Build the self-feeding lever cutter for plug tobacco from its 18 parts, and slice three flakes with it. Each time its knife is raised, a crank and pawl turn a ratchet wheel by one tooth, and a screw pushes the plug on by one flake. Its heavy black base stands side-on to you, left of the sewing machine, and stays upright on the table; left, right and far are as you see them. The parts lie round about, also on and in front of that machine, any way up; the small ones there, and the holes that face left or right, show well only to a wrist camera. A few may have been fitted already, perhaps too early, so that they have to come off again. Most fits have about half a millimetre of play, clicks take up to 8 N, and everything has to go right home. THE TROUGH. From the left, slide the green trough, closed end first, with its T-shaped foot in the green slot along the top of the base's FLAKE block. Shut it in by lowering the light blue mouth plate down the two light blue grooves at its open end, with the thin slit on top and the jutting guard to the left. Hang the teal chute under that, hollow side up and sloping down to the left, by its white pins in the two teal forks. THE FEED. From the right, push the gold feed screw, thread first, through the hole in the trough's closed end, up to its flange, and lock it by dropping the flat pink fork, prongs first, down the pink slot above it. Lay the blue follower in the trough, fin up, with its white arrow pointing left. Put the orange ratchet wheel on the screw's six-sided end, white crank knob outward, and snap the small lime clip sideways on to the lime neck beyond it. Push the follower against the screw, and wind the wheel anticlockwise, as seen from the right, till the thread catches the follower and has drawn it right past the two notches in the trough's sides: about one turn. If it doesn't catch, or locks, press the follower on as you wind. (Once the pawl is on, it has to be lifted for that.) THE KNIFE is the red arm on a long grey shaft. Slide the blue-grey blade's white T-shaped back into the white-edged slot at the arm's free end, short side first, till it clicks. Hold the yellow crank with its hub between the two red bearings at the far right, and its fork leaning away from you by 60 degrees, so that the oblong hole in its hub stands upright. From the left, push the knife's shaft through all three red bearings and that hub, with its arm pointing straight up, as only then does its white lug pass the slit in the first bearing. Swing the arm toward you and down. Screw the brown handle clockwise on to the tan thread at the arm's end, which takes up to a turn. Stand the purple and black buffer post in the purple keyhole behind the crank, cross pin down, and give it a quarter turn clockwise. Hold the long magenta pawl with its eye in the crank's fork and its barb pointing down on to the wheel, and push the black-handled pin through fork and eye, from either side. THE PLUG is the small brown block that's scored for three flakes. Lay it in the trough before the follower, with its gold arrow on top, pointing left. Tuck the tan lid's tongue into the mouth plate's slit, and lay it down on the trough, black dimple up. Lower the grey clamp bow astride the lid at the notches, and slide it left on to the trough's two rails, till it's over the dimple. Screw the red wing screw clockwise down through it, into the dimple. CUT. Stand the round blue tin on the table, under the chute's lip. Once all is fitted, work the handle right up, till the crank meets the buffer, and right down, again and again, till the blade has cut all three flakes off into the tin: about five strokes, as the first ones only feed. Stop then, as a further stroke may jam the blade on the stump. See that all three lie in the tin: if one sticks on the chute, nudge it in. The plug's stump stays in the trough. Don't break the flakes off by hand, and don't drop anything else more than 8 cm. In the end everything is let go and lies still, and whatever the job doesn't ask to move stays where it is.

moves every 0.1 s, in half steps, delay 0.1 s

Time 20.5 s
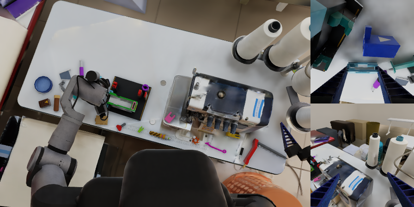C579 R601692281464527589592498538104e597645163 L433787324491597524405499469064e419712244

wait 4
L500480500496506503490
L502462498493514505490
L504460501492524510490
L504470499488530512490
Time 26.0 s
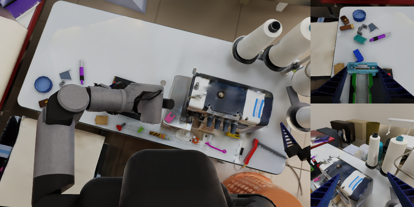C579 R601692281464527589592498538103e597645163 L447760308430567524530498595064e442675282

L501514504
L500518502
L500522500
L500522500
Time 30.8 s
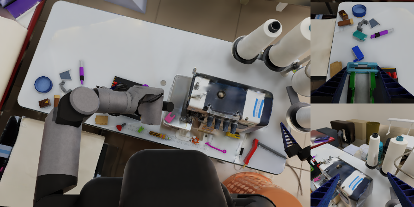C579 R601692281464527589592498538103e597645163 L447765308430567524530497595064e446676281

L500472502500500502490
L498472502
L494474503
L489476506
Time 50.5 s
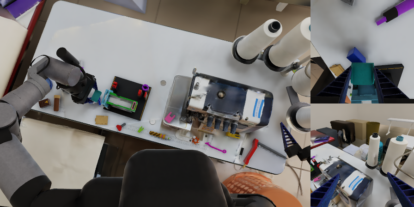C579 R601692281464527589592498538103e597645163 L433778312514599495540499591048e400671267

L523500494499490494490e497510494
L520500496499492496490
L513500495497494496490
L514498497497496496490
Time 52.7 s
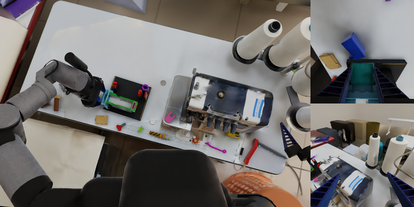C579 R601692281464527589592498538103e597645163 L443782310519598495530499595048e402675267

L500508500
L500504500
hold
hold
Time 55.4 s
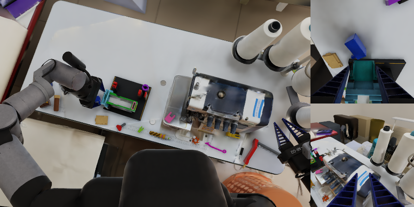C579 R591703278461530587590491544026e595648161 L441779310518598494530500596059e400673267

R479520496499498496500 L501488504
R479520496499498496500 L501488504
R479520494499498496500 L501488504
R481518495499498496500 L503488506
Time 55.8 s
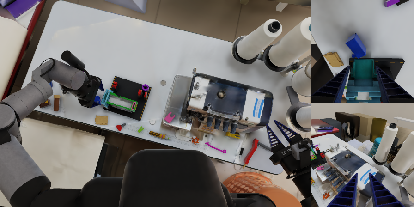C579 R587708277460532586588488546026e595650161 L441777310519598494530500596059e400672266

R479518496499498496500 L503492504
R479520496501496496500 L503496504
R479520496 L503496504
R479520496499498496500 L503496504
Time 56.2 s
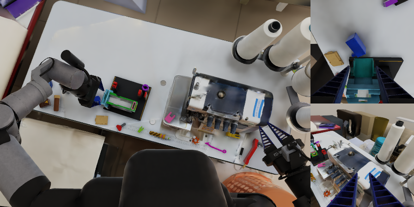C579 R583712276459533585587485548026e594651160 L441777310519598494530500595059e400672266

R479520494 L503496504
R477518494499496496500
R479520494499496496500
R479518496499498496500
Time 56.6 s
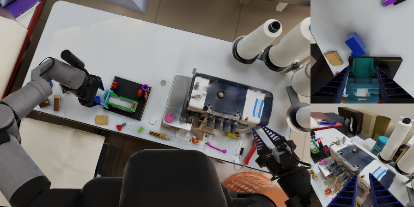C579 R578716275458535584585482549026e593652160 L441776310519598495530500596059e400671266

R479518496499498496500
R479518494499496496500
R479520494499498496500
R479520494499498496500
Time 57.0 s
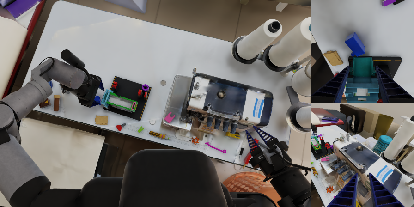C579 R575720274458537583584480551026e593653160 L441776310519598495530499596059e400671266

R477518494499496496500
R479518494499496496500
R477518494499498496500
R479518496499498496500
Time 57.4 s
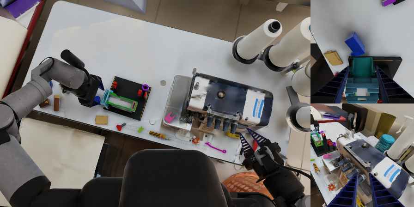C579 R571723272458539582582478553026e593654160 L441776310519598495530499596059e400671266

R479518496499496496500
R479518494499496494500
R477518494499498494500
R476518492499498496500
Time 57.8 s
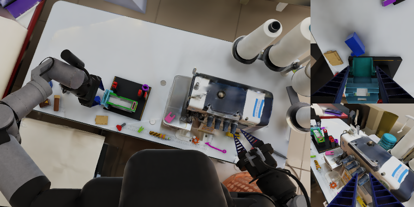C579 R566728271458542581580475554026e594655160 L441776310519598495530499596059e400671266

R476518492497496496500
R477518494497496496500
R477518494499496496500
R479518494499498496500
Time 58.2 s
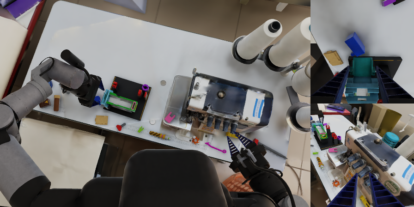C579 R562731270458544579578473556026e595656161 L441776310519598495530499596059e400671266

R479518496499498494500
R477520496497496494500
R477520496497496496500
R477520496497496496500
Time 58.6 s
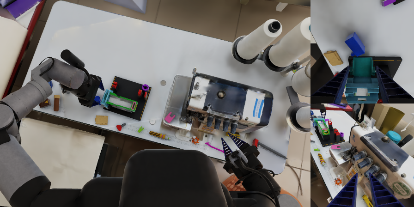C579 R558736269458547578576471559026e597657163 L441776310519598495530499596059e400671266

R477520496497496494500
R477520496499496494500
R477520496499496496500
R481520495497496496500
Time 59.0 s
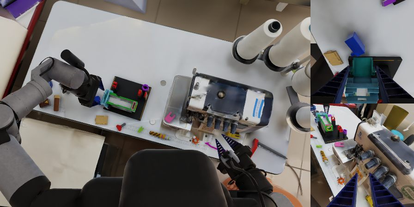C579 R554740268458549576573469561026e601659167 L441776310519598495530499596059e400671266

R481520497497496494500
R480520500497496494500
R478520500497496494500
R477522498495496495500
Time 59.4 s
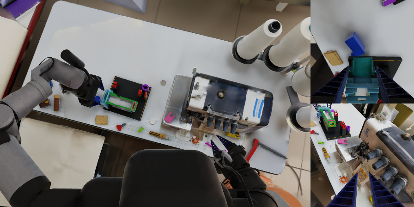C579 R550745267459553574570467563026e606662172 L441776310519598495530499596059e400671266

R475522498495496495500
R476520500497496494500
R477520498497496494500
R479520498495496495500
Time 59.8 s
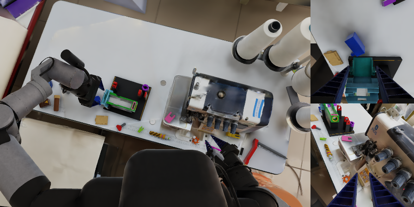C579 R546749267459557571567466566026e611666180 L441776310519598495530499596059e400671266

R480520500495494495500
R478518500495494495500
R478520500495496493500
R476520500495496493500
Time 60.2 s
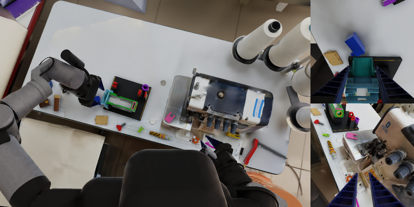C579 R542754267460562567563465569026e613671187 L441776310519598495530499596059e400671266

R476518500495494495500
R476518500495494495500
R478520500495496493500
R482516499495498495500
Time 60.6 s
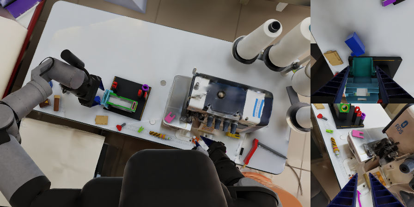C579 R538758267461567563559465573026e613677192 L441776310519598495530499596059e400671266

R482516499493496495500
R480518500493494493500
R476518502495494493500
R476518500493494493500
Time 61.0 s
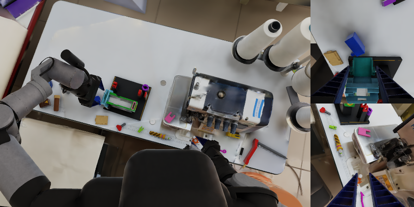C579 R534761267462572559555466576026e612684197 L441776310519598495530499596059e400671266

R478520500493494493500
R476518502493494493500
R484514501495496495500
R482512503495496495500
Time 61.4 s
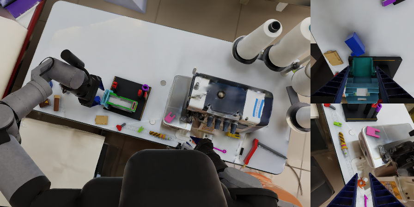C579 R530765267464576554551468580026e609691202 L441776310519598495530499596059e400671266

R482518499491496494500
R476518502493494493500
R476520502492494491500
R476520502490494492500
